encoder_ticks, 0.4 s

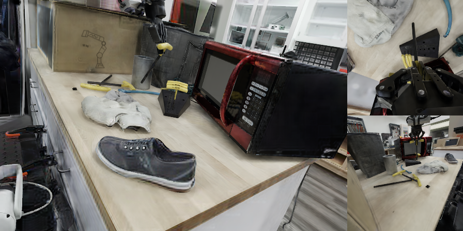R joints 4 4 5 -114 -23 123 73, 605 25 224, 17 -29 -94, 80 59 -4, 13. Camera 136 -659 303, 61 70 -37, 79 -59 18
2088,2093,2108,751,1782,3450,2883,13

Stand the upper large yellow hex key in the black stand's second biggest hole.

2103,2134,2105,770,1588,3530,3006,0
